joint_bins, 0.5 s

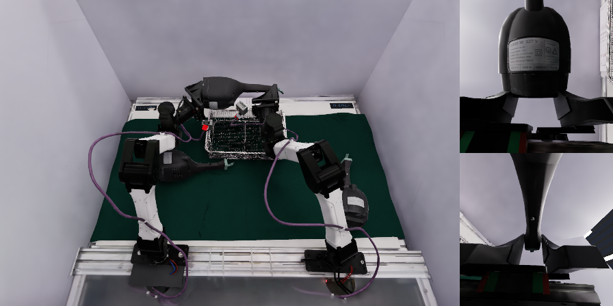R joints 30 130 83 62 25 -101, 578 -94 250, 97 7 24, -25 5 97, 40. L joints -3 119 72 56 45 92, 572 182 251, 66 -74 11, 18 1 -98, 73. Camera -172 13 964, 54 6 -84, 5 -100 -4

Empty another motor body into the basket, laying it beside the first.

125 138 146 151 114 115 0 128 136 140 160 127 128 95
